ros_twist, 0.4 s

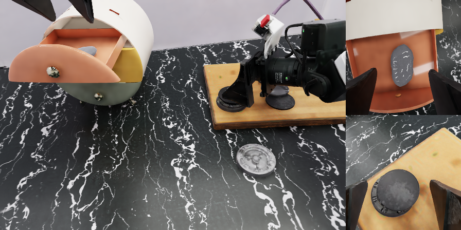R 425 -176 76, 66 69 -27, 72 -70 -2, 88. L 415 153 280, 62 -20 -76, -31 -95 0, 74. Camera -49 4 433, 73 -3 -68, -10 -99 -6

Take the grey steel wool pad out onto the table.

right_twist: {linear: {x: 0.000, y: 0.000, z: 0.000}, angular: {x: 0.00, y: 0.00, z: 0.00}}
right_gripper: {position: 0.089}
left_twist: {linear: {x: -0.003, y: 0.002, z: -0.057}, angular: {x: 0.06, y: 0.14, z: -0.01}}
left_gripper: {position: 0.074}
